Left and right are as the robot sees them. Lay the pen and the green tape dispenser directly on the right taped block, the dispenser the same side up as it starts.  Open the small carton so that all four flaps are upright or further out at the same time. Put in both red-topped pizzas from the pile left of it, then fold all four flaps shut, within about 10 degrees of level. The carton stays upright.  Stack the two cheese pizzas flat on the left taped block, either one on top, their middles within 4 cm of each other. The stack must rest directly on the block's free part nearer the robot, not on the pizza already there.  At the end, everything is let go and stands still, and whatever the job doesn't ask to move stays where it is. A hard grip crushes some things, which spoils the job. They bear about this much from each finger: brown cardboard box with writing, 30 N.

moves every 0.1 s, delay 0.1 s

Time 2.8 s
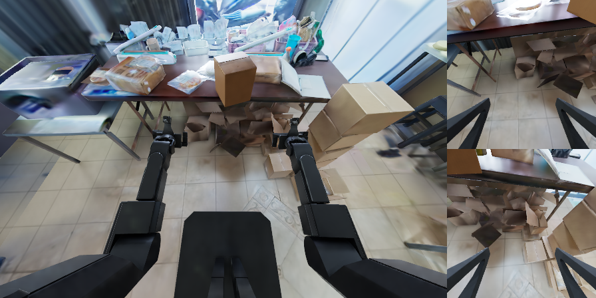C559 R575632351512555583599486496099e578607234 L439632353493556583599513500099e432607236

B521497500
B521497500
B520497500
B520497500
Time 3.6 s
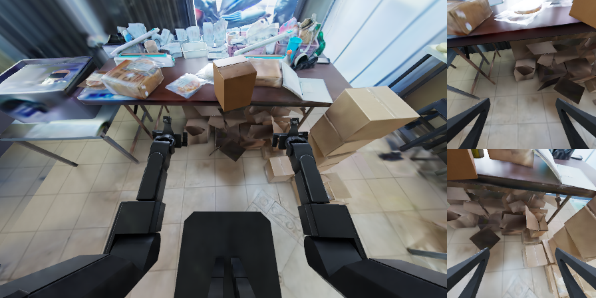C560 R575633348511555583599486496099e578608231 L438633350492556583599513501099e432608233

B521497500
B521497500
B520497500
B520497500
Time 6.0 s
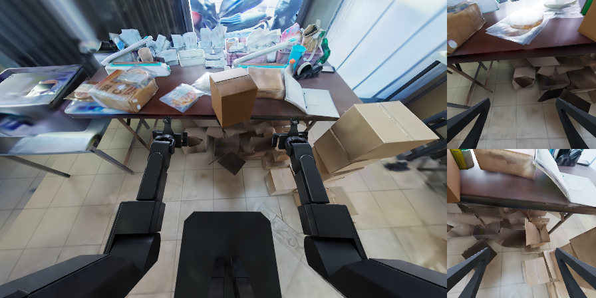C560 R574632347513555583599486494099e576606230 L438632351494556583599513499099e430606235

B521497500
B521497500
B521497500
B521497500
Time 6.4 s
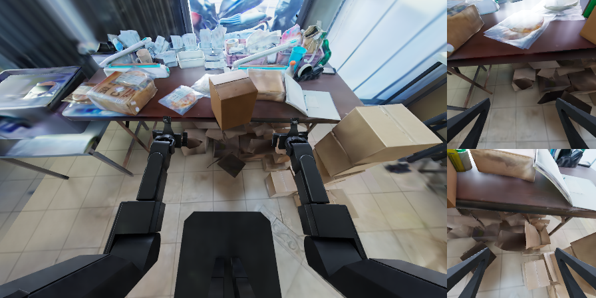C560 R577633348511555583599486496099e580607231 L440633350492556583599513501099e434607233

B520497500
B520497500
B520497500
B515498500
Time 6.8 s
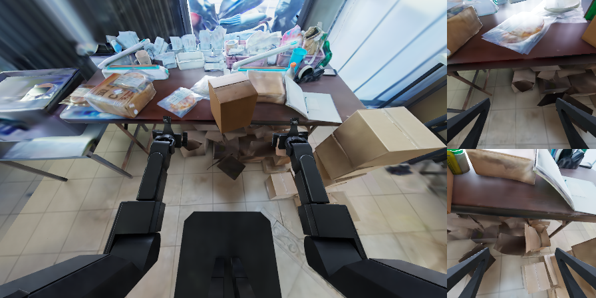C560 R576631350511555583599486496099e579606232 L439631352492556583599513501099e433606234

B511498500
B506499500
hold
hold
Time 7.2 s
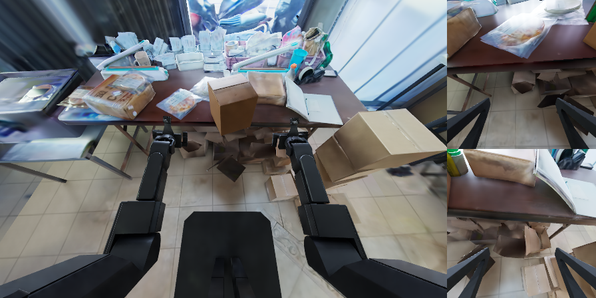C560 R575629352511555583599486496099e579604235 L439630354492556583599513501099e433604236

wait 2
R494498492501498501500 L505493495503506504500
R487497485502497501500 L510486490507513508500
R482496478503496502500 L510484484508515511500
R479495477503496502500 L506488480506514512500
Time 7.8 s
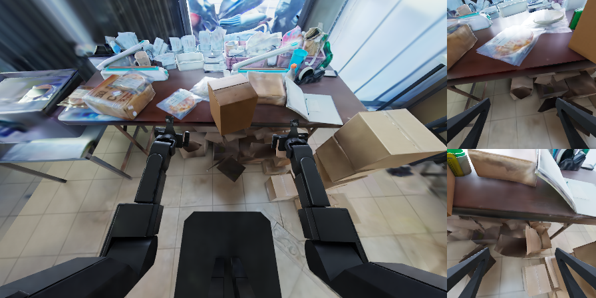C560 R573630348509553584599486498099e579604231 L443625352500548588597520489099e429603234

R476493479503495503500 L510486482507515512500
R475492480504495503500 L511483484508516512500
R477493480504496503500 L510484483507516511500
R477494479503496503500 L510485483507515511500
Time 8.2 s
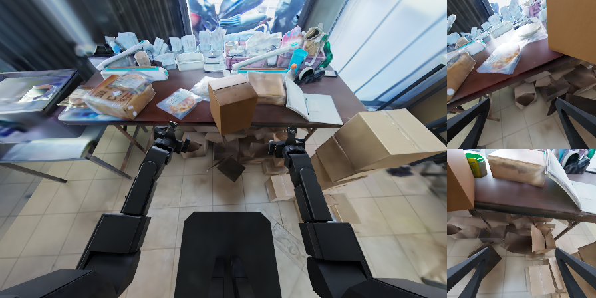C560 R567628341503550587599488503099e578604222 L447618347513539591589536472099e420600229

R476494479503495503500 L511486483507515511500
R477492479503495503500 L512486483507516511500
R478493478503495503500 L511486483507515512500
R477492479504495503500 L511486483507515512500
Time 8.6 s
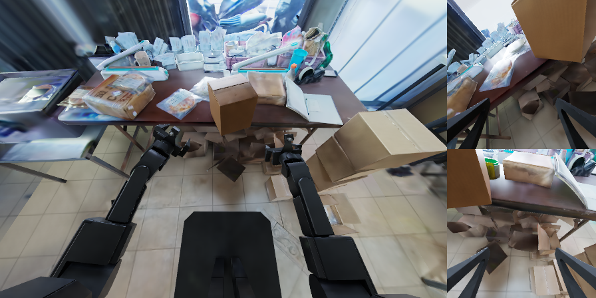C560 R561627334498547588599490508099e577604215 L452613343525531592577551461099e412596226

R477493478503496503500 L514486482507516511500
R477493478503496503500 L512486482507516511500
R477493478503496503500 L511486482507516511500
R478493479503495503500 L512487482507515511500
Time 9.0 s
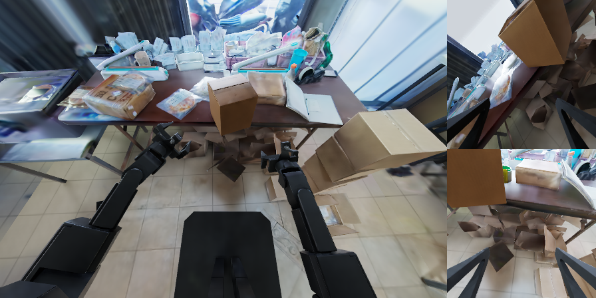C560 R553626325491543590599493513099e576603207 L457605337542525587557567453099e402589226

R478492479503495503500 L512487482507515511500
R479493479503496502500 L514487481507516511500
R479493478503496502500 L512486482507516511500
R478493478503496503500 L512484484508516510500
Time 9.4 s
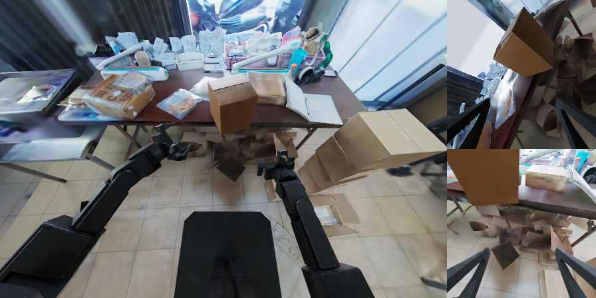C560 R546625318485540591598495519099e575601200 L462600330557524579536579450099e394583227

R479492478503496503500 L512483485508515511500
R478492478503496502500 L513481487508515511500
R479492479503495502500 L514476489510516510500
R479492479502496503500 L512477489510516511500
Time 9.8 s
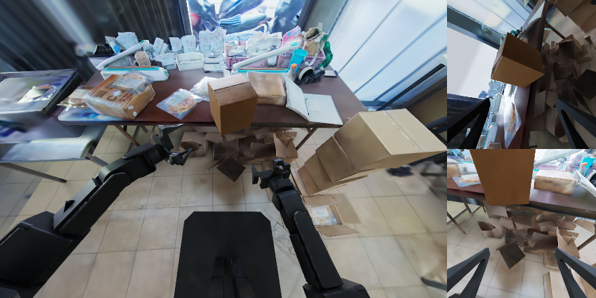C560 R539623310479536591597496524099e574598193 L468595324569525568514588454099e388576230

R480492479503496503500 L512480487509516511500
R479492478503496503500 L513479487510516510500
R479494478502496502500 L513479488510516510500
R479492479503496502500 L512480487509516511500
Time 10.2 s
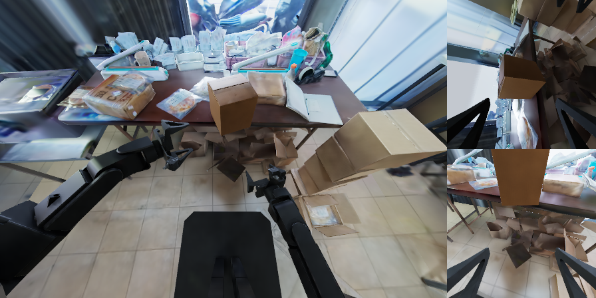C560 R533622302473532591596497529099e573596187 L473589318579528554492593464099e383570236

R480492480503496503500 L510480489509514510500
R483493483502497503500 L509482490508512508500
R487494486502497502500 L508486492506510507500
R491493492 L504491495504506504500
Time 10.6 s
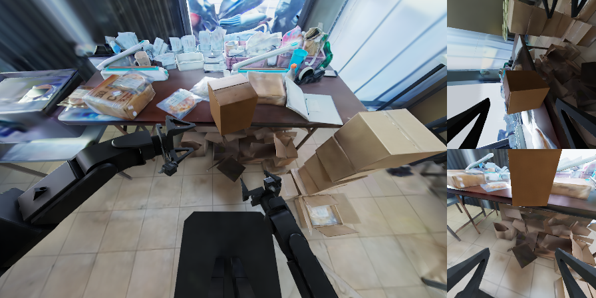C560 R528621297469529591594499533099e573594183 L476584315584532544477594474099e380565241

R492494493 L503491497504504503500
R492493492 L502494496504505505500
R491494491501499502500 L503491496505506505500
R491494492501498502500 L502491497504505504500
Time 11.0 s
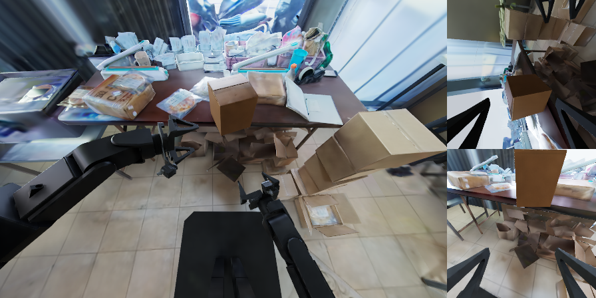C560 R525621294467528590594499535099e572593182 L478582313585534539472594479099e380564243

R492494493 L502493496503505504500
R493494492502499501500 L502493496504505504500
R494494493 L501493498504504503500
R495496495 L500495499502502502500
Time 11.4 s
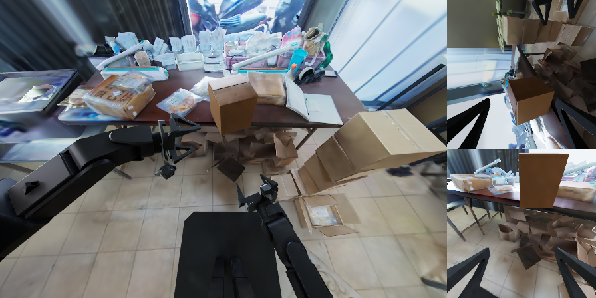C560 R523620292465526590593500536099e572592180 L480580311587536535467593485099e379562245

R496496498 L499497500
R496496498 L499497500
R497496498 L498497500
R498496498 L498497500
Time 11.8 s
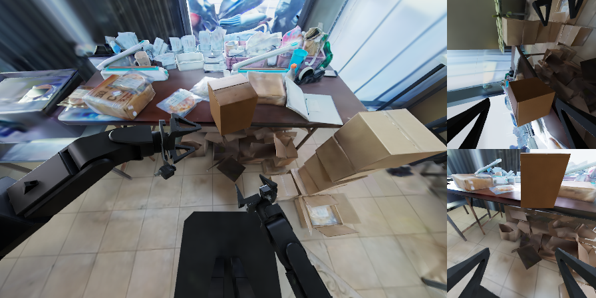C560 R523620291465526590593500536099e572592180 L480580311587537534466593485099e379562246

R499497499 L499498501
R499498500
hold
hold
